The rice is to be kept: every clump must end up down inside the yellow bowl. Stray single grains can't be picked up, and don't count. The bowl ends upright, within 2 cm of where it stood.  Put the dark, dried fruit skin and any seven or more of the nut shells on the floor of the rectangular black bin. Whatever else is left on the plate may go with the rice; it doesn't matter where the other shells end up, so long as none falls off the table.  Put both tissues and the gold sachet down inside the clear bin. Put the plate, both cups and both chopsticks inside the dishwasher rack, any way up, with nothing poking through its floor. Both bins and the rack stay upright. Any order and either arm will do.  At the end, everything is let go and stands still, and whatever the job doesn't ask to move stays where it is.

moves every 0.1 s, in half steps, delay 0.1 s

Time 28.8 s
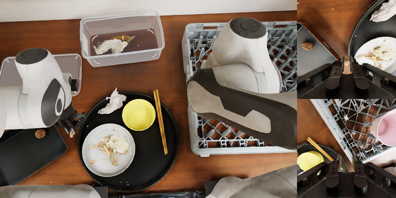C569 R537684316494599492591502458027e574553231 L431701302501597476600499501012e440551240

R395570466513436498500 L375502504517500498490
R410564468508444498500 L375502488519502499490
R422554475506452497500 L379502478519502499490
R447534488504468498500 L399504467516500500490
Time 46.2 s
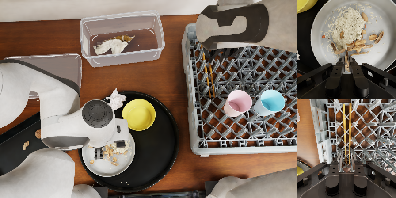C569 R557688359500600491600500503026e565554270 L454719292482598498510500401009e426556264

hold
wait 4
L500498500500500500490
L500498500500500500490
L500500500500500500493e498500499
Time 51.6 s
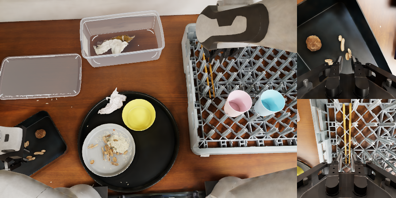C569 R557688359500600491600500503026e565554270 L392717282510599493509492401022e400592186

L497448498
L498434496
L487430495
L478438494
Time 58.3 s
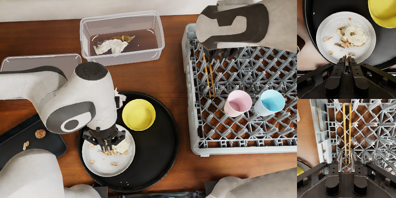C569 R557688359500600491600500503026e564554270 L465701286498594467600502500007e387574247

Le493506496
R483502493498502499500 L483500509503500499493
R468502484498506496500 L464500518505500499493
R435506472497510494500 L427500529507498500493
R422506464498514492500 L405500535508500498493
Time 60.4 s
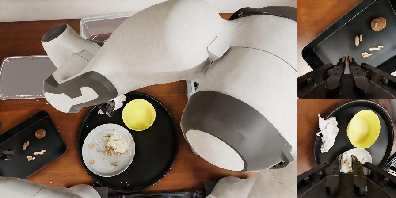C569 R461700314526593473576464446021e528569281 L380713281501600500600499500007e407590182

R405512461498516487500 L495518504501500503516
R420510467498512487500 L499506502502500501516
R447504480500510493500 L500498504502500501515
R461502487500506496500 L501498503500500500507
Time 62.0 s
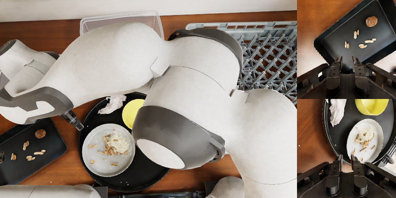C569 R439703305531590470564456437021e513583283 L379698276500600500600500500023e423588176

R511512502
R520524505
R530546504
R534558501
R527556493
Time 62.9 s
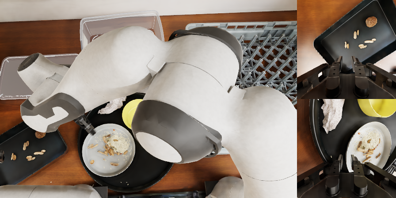C569 R447716303531590469564456437021e513584285 L379697277500600500600500500023e423588176

R500508500500500500479
R499500502500500500483
R499500502500500500493
R502482501
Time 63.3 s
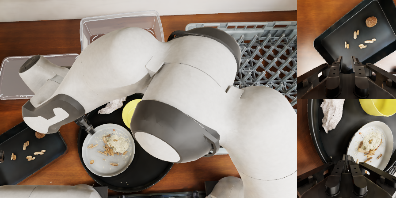C569 R447718303531590469564456437004e513584285 L379697277500600500600500500023e423588176

R502464501
R500436500
R501424498
R502440497
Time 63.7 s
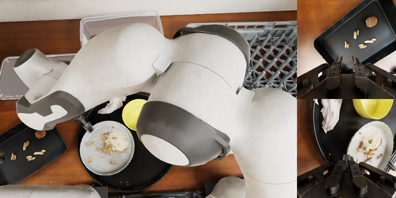C569 R447709304531590469564456437004e515581284 L379697277500600500600500500023e423588176

R504460498
R502488497
R501496498
hold
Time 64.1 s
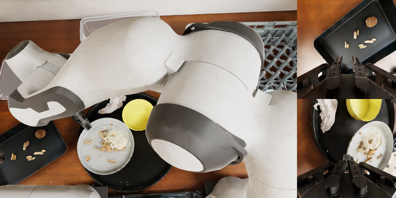C569 R447702303532590469564456437004e518577282 L379697277500600500600500500023e423588176

hold
R501488510497500510496
R501476522494500522496
R508462542491502536496
R514456548487502541496
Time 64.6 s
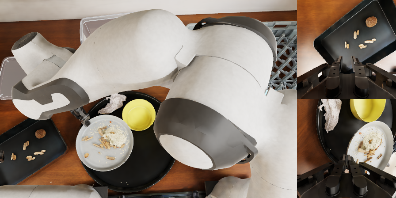C569 R447698307522592467569461439004e523574282 L379697277500600500600500500023e423588176

R517458547487502546496
R517460542487500546496
R519466534488500544496
R523470532486500543497
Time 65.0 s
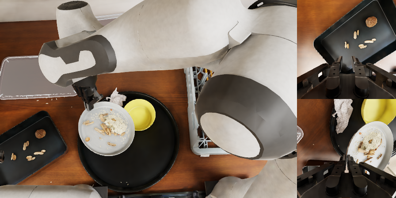C569 R450689318491590458578480441004e535566283 L379697277500600500600500500023e423588176

R523474527487500541497
R525476524490500538497
R524478514492500534497
R524478510491500532497
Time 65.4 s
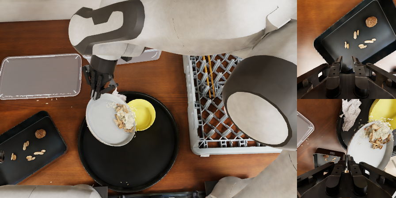C569 R456684324466580451582499442004e544564284 L379697277500600500600500500023e423588176

R525482508492502530497
R525484508492502530497
R526486506493500528497
R527484504491500527497
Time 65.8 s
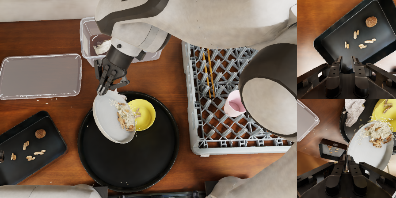C569 R461680326450568446580513441004e549562285 L379697277500600500600500500023e423588176

R527484509493500528497
R528486507493500528497
R530490508491500527497
R530490508491500527497
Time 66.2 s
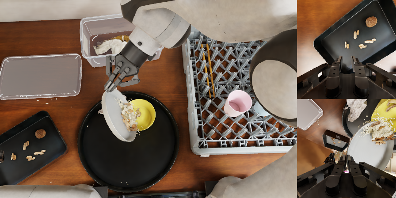C569 R467677327437553443576526441004e554563288 L379697277500600500600500500023e423588176

R531492511493502528497
R532494509493500528497
R531496506491500527497
R531498511491500527497
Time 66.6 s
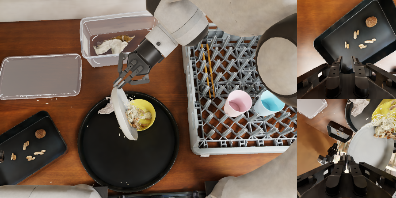C569 R474675329428536440570538439004e558566293 L379697277500600500600500500023e423588176

R531498514493500528497
R532500512491500527497
R527500509492500525497
R523502509494500522497
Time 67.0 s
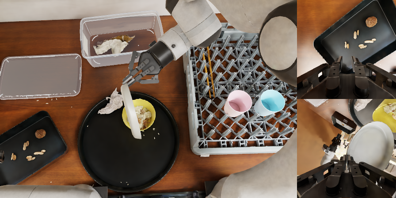C569 R481675331423517439561547436004e563571301 L379697277500600500600500500023e423588176

R510502506497500510497
hold
hold
hold
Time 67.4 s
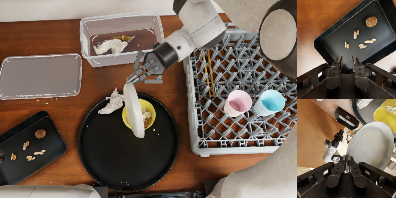C569 R483675332422510439557550435004e565574304 L379697277500600500600500500023e423588176

hold
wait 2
R516488505504502500497 L512500516500506500500
R531476511509504501497 L523500532500512500500
R558452520519506499497 L547500562500522500500
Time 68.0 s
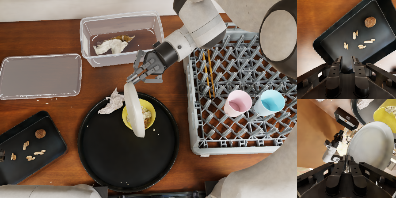C569 R484674333421512440557551436004e566573302 L381697278501600500600499497023e420588177

R574440524525506501497 L559498578499528502500
R593432531531508502497 L576498593499536502507
R603434534534510501497 L583498597499540502507
R611442537537512501497 L592498593499540502508
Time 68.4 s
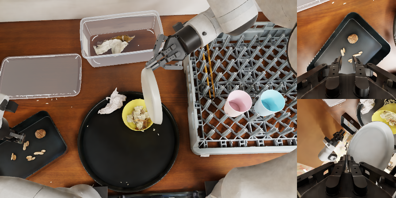C569 R501662340418523448553564444004e569563290 L395697295500600500596500472028e405586187

R611446537538510502497 L593498587498542503500
R610456538538508502497 L602498580498544503506
R615462541538508502497 L605500575498544503500
R615470544539508500497 L610498566498544503507
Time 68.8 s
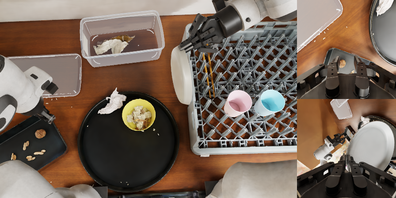C569 R525651349414536464549578461004e573557277 L416696313497600499581502441036e388581211

R618476543539510500497 L614500559498544503500
R618488543542508499497 L618500548498544503500e503468634
R620496544542508499497 L620500540501544503500e520468632
R605502543536508498497 L606500529501540503500
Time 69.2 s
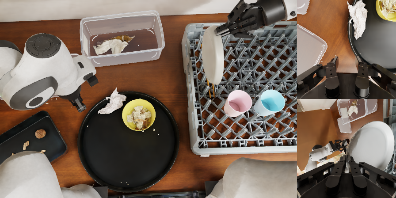C569 R551647359412545483548586484004e576555273 L441696324494600500556503417041e384577238

R589506538532506498497 L593500519499534502500
R558510524522502499497 L560502512497522501500
R539506516514502499497 L540502507499514502500
R517502507507500500497 L514502504
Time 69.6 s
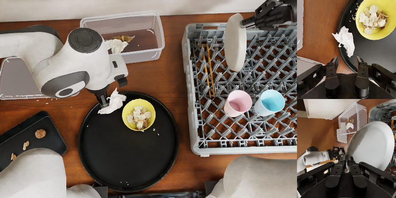C569 R568648365413549496549587499004e580556274 L459695328493600501536503407041e389574255

R504500505
L496502500
hold
hold
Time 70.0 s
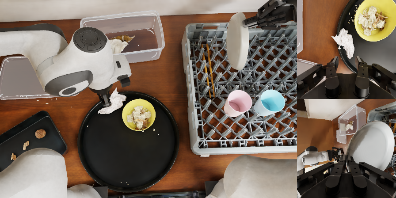C569 R569648366413549497549587501004e581557274 L460695328492600501534503406041e390573257

hold
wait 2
R499520502 L507520504501502498500
R499540502 L514538508501504498500
R493572500499500497497 L519566511
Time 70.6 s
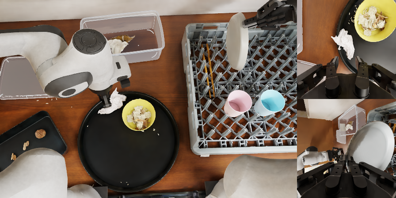C569 R569650366413549497549587501004e581557275 L461698328493600501533503406041e391573260

R487586499501500494497 L518578517499504502500
R487580499502500492497 L508568514
R489568498501500494497 L502550508
R497544501 L497528505
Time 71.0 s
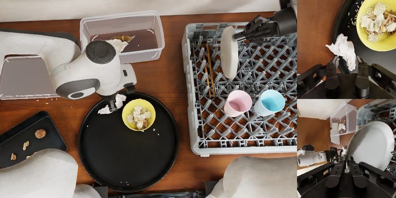C569 R567667366415552497552585502004e583560281 L463711330493600501531503405041e395575273

R497530501 L499522502
R499510502500500500527 L501514505515500497500
R500500500500500500527 L501510505529500494500
R500498500500500500525 L504508481519498495500
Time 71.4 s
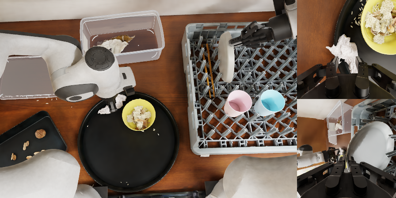C569 R567672366415553497553585502011e584561284 L463715331495600508531509405041e395577276

R499498497500500500515 L506506466
R512492500500500500506 L510512478
R523484500 L509522484
R542466499 L504518493502500501492
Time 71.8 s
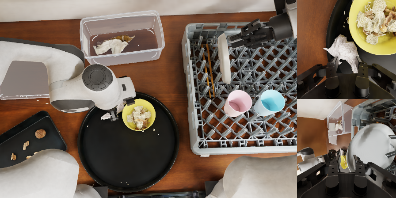C569 R568671366415553497553585502031e584561283 L464717326496599513531513406041e395576274

R550454497 L503506499500500500492
R543444497 L498496503500500500462
R533444499 L497498501500500500467
R519458499 L500500500500500500470
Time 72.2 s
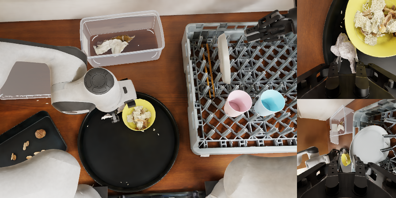C569 R577661367415553498553585502031e585560281 L465718326496599513531514406026e395577276

R513472498 L499502497499500502477
R506490497 L500484496491500504476
R502498497 L501464494481500505476
L501430498480500502490
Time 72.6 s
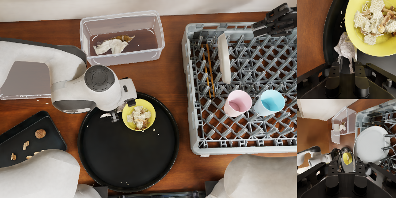C569 R579656367415553497553585502031e585559279 L465716325495599509531510406023e395576274

L499412502488500497490
L495406497492498493490
L494408494495498493490
L498430499497500494490
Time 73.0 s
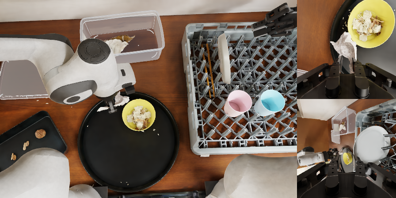C569 R579656367415553497553585502031e585559279 L465699325498600501532502405022e394571261

L498452499
L502482497
L503490499
hold
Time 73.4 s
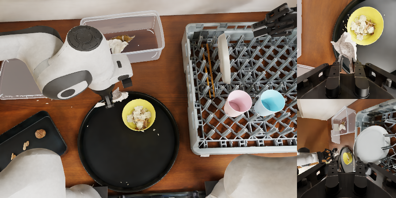C569 R579656367415553497553585502031e585559279 L465691325500600500532500405021e389573253

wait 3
L505498519499502497490
L512496539
L524494574500504500490
L533494594499508502490
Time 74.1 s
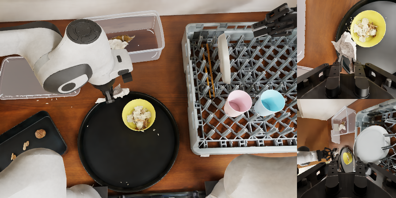C569 R579656366415553497553585502031e585559279 L466690331501600500531500405021e390574258

L541492616499508502490
L540494625500508500490
L538494629500508500490e554516598
L541494628497508501490e553526596
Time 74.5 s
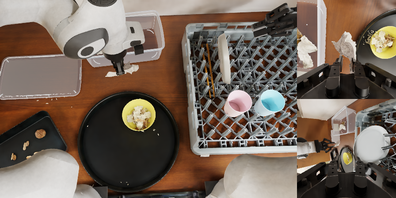C569 R579656366415553497553585502031e585559279 L474688354501600501525501403021e399575277

L543492629497510501490
L543492629499510502490
L537496619498508499490
L532494611500508500490
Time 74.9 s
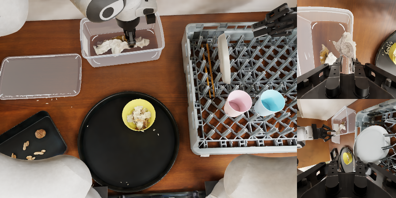C569 R579656366415553497553585502031e585559279 L483687380501600500518500402020e409582295

L527506585
L520522565499504502490
L511558537
L505582524
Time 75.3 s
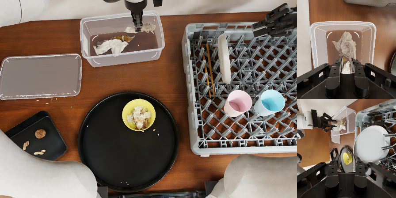C569 R579656366415553497553585502031e585559279 L488690396500600499515499401020e416592306

L502596508
L501590505
L501562505e494546518
L503542506e492540514
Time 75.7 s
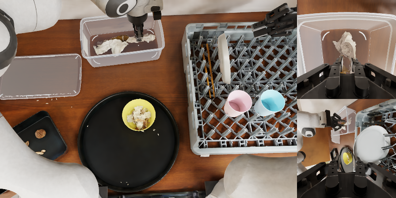C569 R579656366415553497553585502031e585559279 L488708397501600499514499401020e417601312

L501516505502500501527
L499502502502500501527
L499494502502500501527
L500498500500500500518
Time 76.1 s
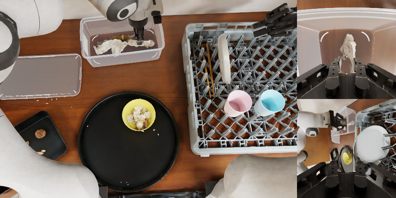C569 R579656366415553497553585502031e585559279 L489712398500600499514499401032e416606313

L500486500500500500510
L500470500
L498440499e485484489
L498424499e484478484
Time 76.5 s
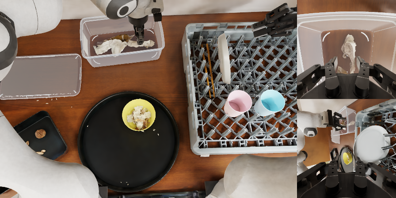C569 R579656366415553497553585502031e585559279 L489708398500600500514500401046e416604312

L498422499
L498430499
L500450496
L499464497
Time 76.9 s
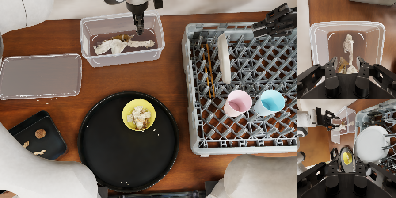C569 R579656366415553497553585502031e585559279 L489692399500600500514500401046e414599310

L499488497
hold
hold
hold
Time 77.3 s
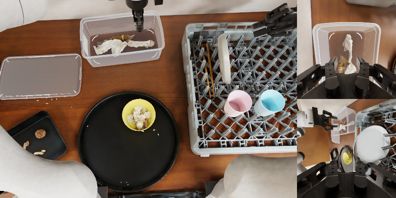C569 R579656366415553497553585502031e585559279 L489689398500600499514499401046e414597309

hold
hold
hold
hold
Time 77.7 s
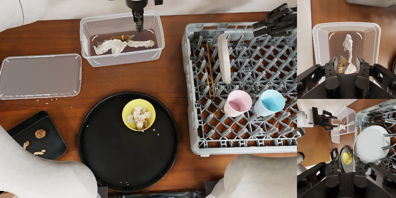C569 R579656366415553497553585502031e585559279 L489689398500600499514499401046e414597309

hold
hold
hold
hold
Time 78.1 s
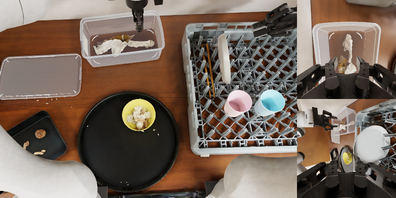C569 R579656366415553497553585502031e585559279 L489689398500600499514499401046e414597309

hold
hold
hold
hold
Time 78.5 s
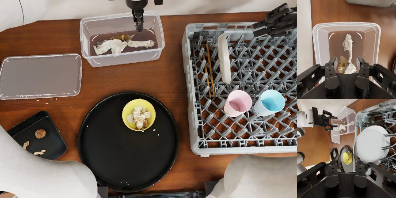C569 R579656366415553497553585502031e585559279 L489689398500600500514499401046e414597309

done
